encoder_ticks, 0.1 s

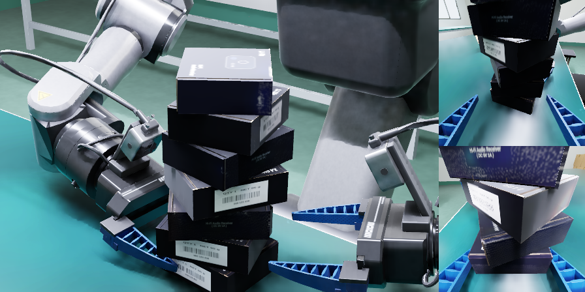R joints -26 -26 22 -65 71 -66 -12, 357 18 16, 5 96 -27, 100 -5 0, 92. L joints -4 40 -10 -82 -52 -66 16, 342 140 64, 34 -93 -15, -94 -34 0, 101. Camera 885 463 465, -72 -56 -42, -62 79 1
1753,1758,2303,1306,2854,1292,1916,92,2004,2499,1931,1118,1458,1302,2233,101

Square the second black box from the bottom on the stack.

1729,1761,2299,1342,2848,1276,1904,81,1997,2492,1929,1132,1458,1298,2239,101
